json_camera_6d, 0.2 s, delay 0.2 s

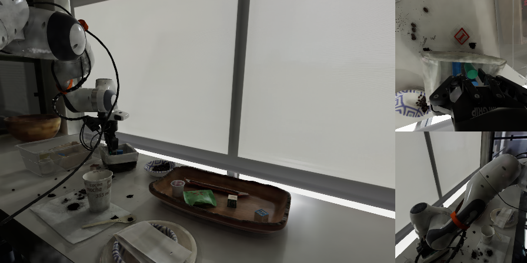R -410 103 1048, -3 95 31, -62 -26 75, 41. Camera 419, 3 -97 -23
{"arm": {"position": [-0.410, 0.103, 1.048], "rotation": [-0.788, 0.170, -0.592, -0.615, -0.257, 0.745], "gripper": 0.041}}

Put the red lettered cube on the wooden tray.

{"arm": {"position": [-0.428, -0.005, 0.994], "rotation": [-0.880, 0.142, -0.453, -0.474, -0.241, 0.847], "gripper": 0.043}}
